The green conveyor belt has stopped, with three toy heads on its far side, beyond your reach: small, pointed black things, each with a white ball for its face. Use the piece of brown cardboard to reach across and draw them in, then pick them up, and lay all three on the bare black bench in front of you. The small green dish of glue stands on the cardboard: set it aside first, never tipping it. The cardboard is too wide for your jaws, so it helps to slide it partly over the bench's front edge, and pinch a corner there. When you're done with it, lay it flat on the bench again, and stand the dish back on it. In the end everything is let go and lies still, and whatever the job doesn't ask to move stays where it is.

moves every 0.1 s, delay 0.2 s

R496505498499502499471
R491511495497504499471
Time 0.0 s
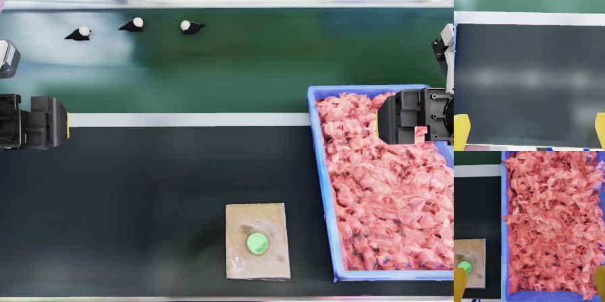C559 R568596318496587549600505500093 L432602322502588548600497502093

R478525491493505499485
R470533488491506499500
R458544485488506499500
R452551485486507500500
R448557485485507500500
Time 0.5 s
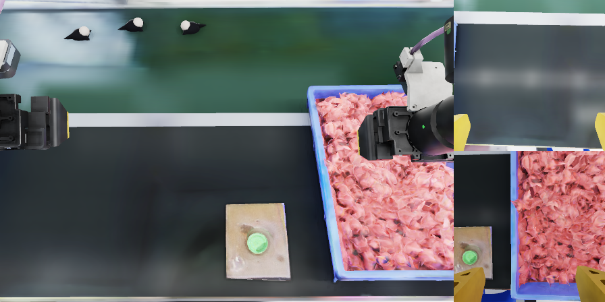C559 R558606316495592538600505501065 L432602322502588548600497502093

R447559485484508500500
R446562488484508499500
R445563489484507499500
R448565490488507499500
R451565491492507500500
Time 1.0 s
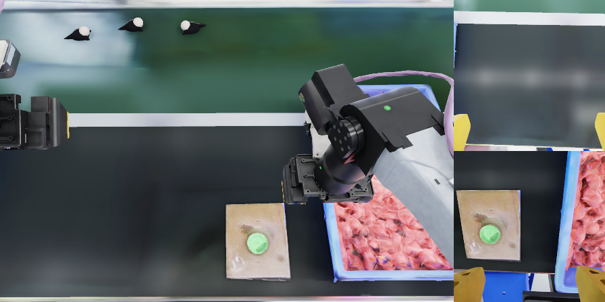C559 R534631307495599513600505503065 L432602322502588548600497502093

R461561491495506501500
R469556492497505502500
R480541493498504501500
R487529492498503501500
R492515495
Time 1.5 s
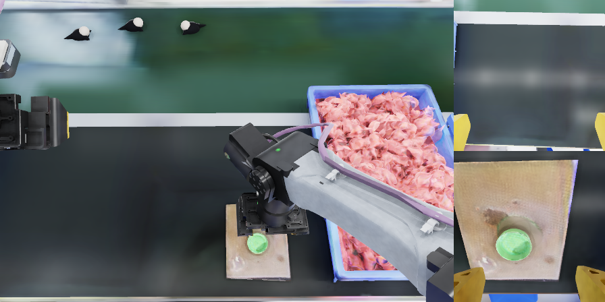C559 R519657302499600502600501501065 L432602322502588548600497502093

R497508495
R499505495
R501504493497501499500
R502504492497501499500
R502504491496501498500
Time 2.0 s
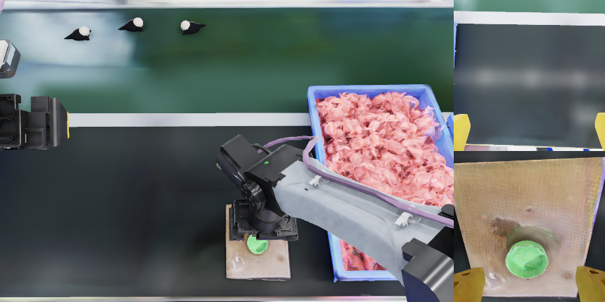C559 R516661303497600503600503499065 L432602322502588548600497502093

R502503493497501499500
R501502495
R502501496
R502501497
R502500497
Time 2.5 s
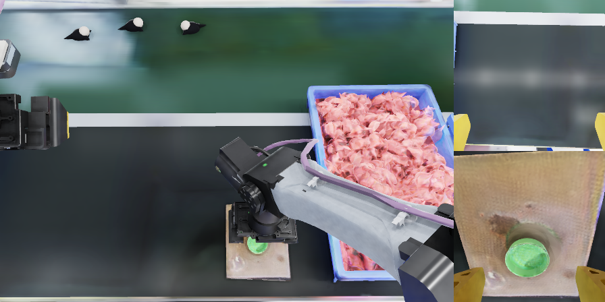C559 R516662301497600502600503498065 L432602322502588548600497502093

R502500497
R502500497
R502500498
R502500498
R502500498
R501500498
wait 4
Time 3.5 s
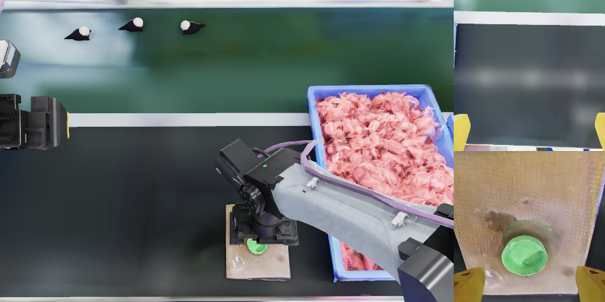C559 R516662301498600501600502498065 L432602322502588548600497502093

R496507500
R493514500
R493518499
R493517502
R493512506504501502500
R493509508504501503500
R493507509504500503500
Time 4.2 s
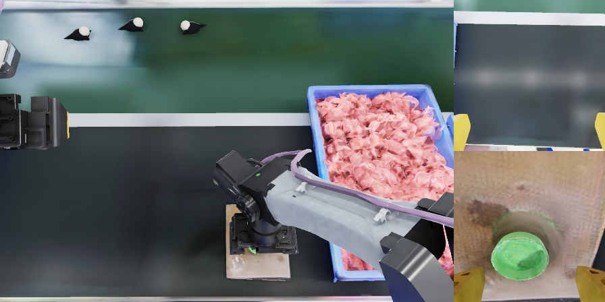C559 R517667297501600497600499499065 L432602322502588548600497502093

R494505509504500503500
R493503510504500503495
R493502510504500503495
R494502509503500503494
R494502509503500502494
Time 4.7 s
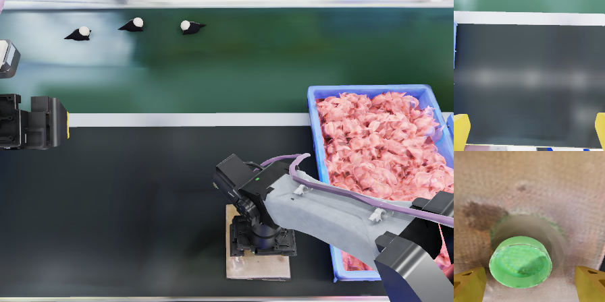C559 R517669297501600497600499499062 L432602322502588548600497502093

R495501508503500502494
R496500506502500502494
R497500505502500501494
R498500504502500501494
R499500503501500500494
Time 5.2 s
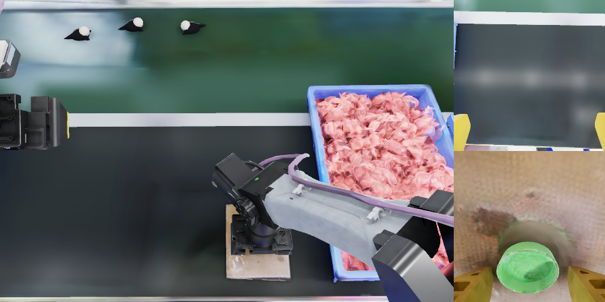C559 R515669298499600498600501499051 L432602322502588548600497502093

R501500503501500500494
R501500502501500499494
R501500501501500499494
R500500501500500499494
R501500501500501499494
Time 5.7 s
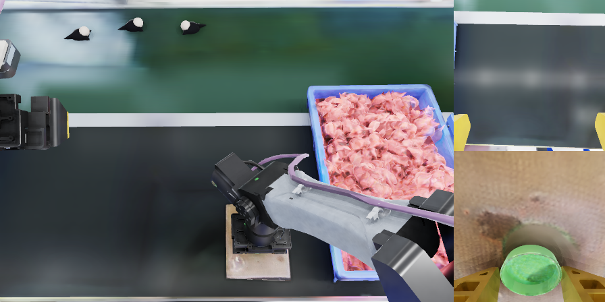C559 R515669298498600499600502499041 L432602322502588548600497502093

R501500501500500499495
R501500501500500500495
R502494499500500499507
R503488497
R502480498
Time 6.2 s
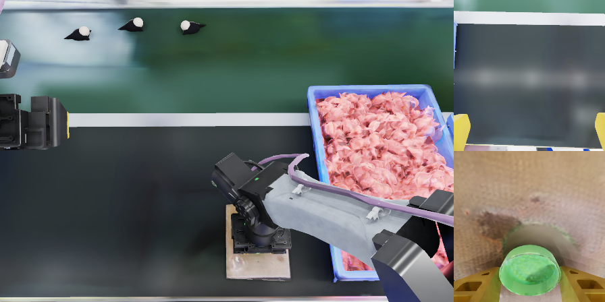C559 R515669298498600499600502499039 L432602322502588548600497502093

R502473499
R502471499
R503473498
R505479495
R506483494
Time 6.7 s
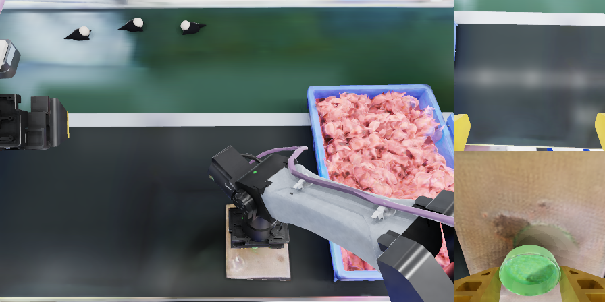C559 R513666300497600500600503499039 L432602322502588548600497502093

R506486493
R505487494
R504486495
R504486495
R504488496
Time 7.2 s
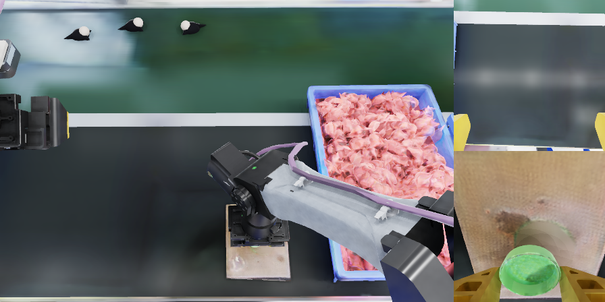C559 R514664300498600499600502499039 L432602322502588548600497502093

R503493496
R503498497
R501500498
hold
hold
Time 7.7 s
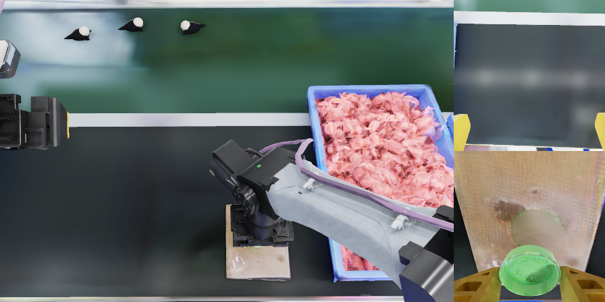C559 R515661299499600499600501499039 L432602322502588548600497502093

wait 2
R502503508500499500500
R505505515499498499500
R510507531497497499500
R515511543495497498500
R520513556494497497500
R522512561494496498500
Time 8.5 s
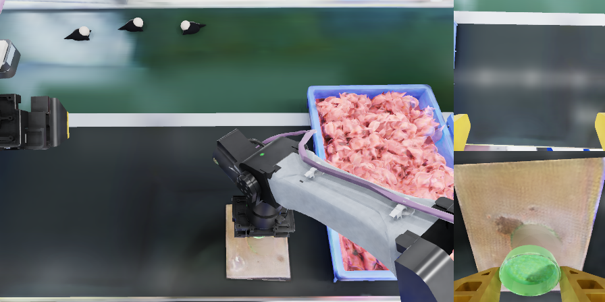C559 R516660305498600500600502498039 L432602322502588548600497502093

R522507565495495499500
R522505565496496499500
R517506557498496500500
R513509549500496500500
R509519528499496500500
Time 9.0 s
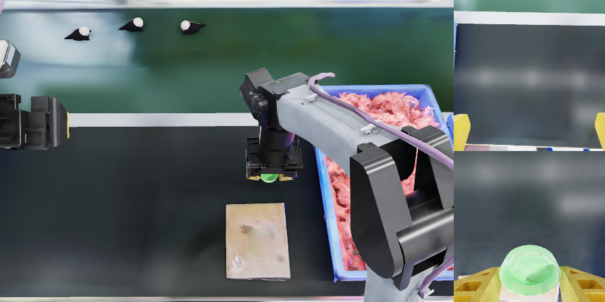C559 R523660335498600501600502496039 L432602322502588548600497502093

R506528515498497499500
R504531503496497499500
R502531502497498500500
R502528502
R502527501
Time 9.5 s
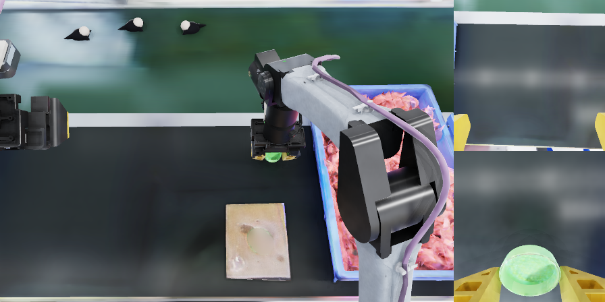C559 R525662345498600501600502498039 L432602322502588548600497502093

R502525500
R502523501
R501521501498499500523 L506505499497501502460
R502521501498499500523 L512510499495503504460
R502521500498499500514 L527521497490507507465
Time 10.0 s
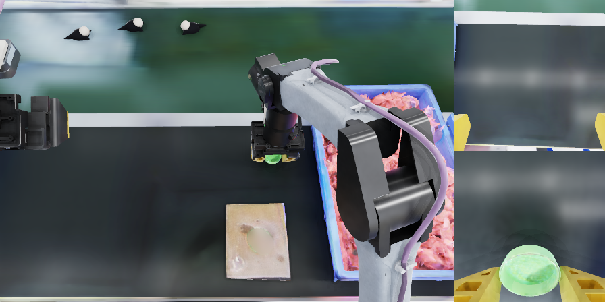C559 R525664345497600502600503498044 L432602322502588548600497501084

R502521500 L537530495486509510486
R503508496496499500500 L549537489484513515493
R502491494496499500500 L555541484484515519500
R497471498501494503500 L555542476486517524500
R493457501506489505500 L551540473490518527500
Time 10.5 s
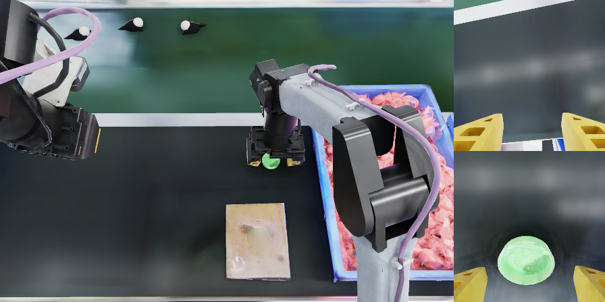C559 R526668345498600500600502499062 L450611320501593538598507481041

R489455497509481509500 L546537469496518530500
R486452492512474512500 L542533468501519532500
R484461482512467514531 L539531467508520532500
R482474477512462516531 L536528467513521531500
R480484476512459517516 L533526466518522528500
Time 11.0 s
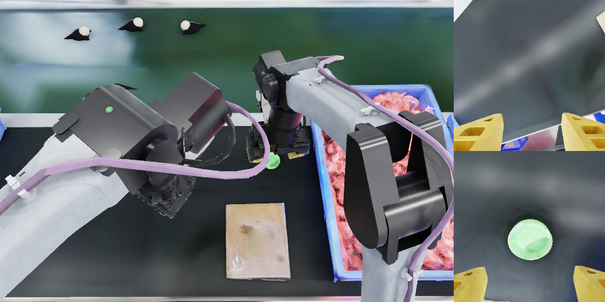C559 R525660344494600504598505517069 L477628307484594531577532445041

R479487477513457518500 L533523468523523524500
R478484480514457519500 L532522468527524520500
R478482481515457520500 L532522467530525516500
R477482481515457521500 L531523466532526511500
R478483479515456521500 L530524465533527507500
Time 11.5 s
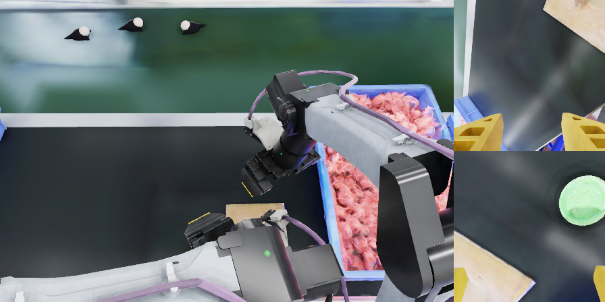C559 R522659331477597502578517560092 L494641290474578557535562430041

R478483478515456521500 L526528464533528503500
R478483477515456521500 L525531463533529499500
R479485478514459521500 L517540466533530495500
R480488479514462520500 L512548469531530492500
R482496484512470517500 L500547483526525491500
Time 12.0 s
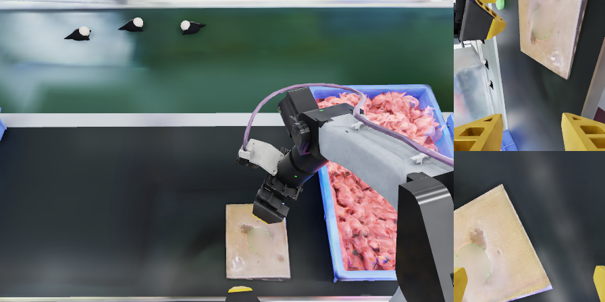C559 R519660321460592494536521591092 L507656273496551586500586449041

R483502489512476515500 L493542494521520491500
R486504492508484513500 L492525503515513491500
R488506492505490510500 L493513506511509493500
R489501496503494509500 L498501505507506495500
R490497497501497508500 L500496502506505497500
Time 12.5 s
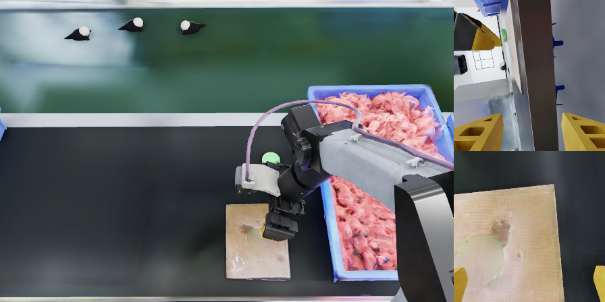C559 R517664314453587488504515599092 L505675268521527594491596474041

R490494499501498508500 L501494501505504500500
R490494498500499507500 L500494501506504502500
R491494498499499507500 L500494502506504503500
R491494497499499506500 L499494502506504503500
R492495497499499506500 L498494502505503503500
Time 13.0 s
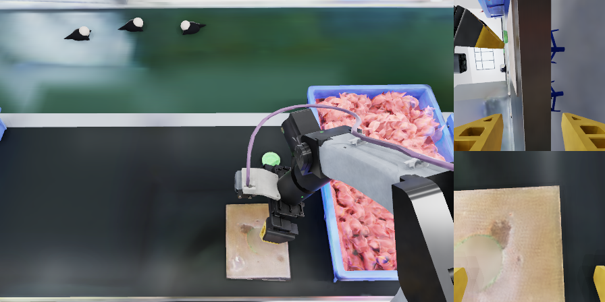C559 R516665314451587489500513599092 L505676268525525594497597475041

R495496498499500504500 L498495502504502503500
R496497498 L498496502503501504500
R498498499 L498497501502500503500
L498498501501500503500
L498499501
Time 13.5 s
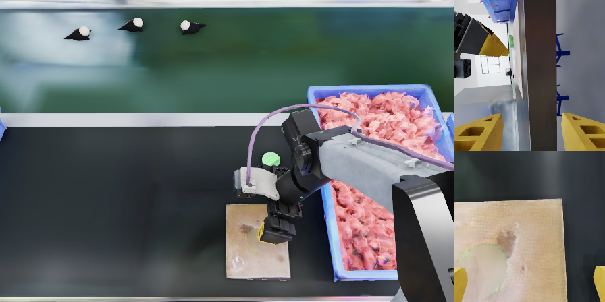C559 R514664313447584487499514599092 L506674268527521594496598479041

hold
hold
hold
hold
R501504501
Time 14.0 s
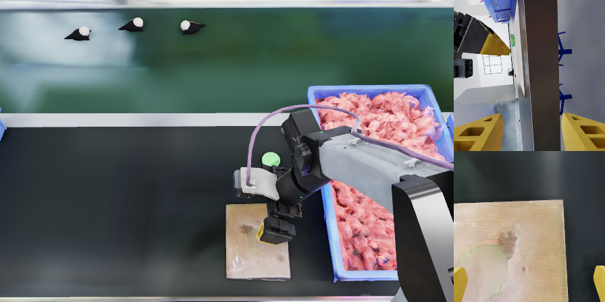C559 R514664313446583487499514599092 L505674269527521594494598480041

R501508500
R501510501
R501511501
R500512502
R500514501
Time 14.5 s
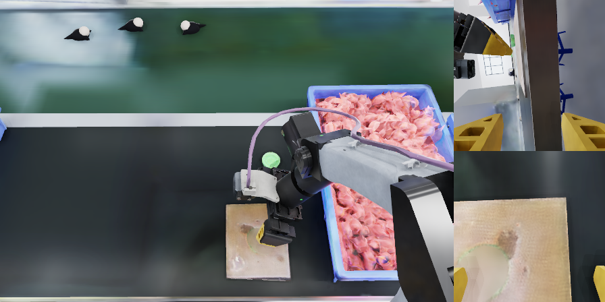C559 R514665313446583488499514599092 L505674269527521594492598481041

R500512496
R501509492
R500506486
R500504481
R499503473498499498500
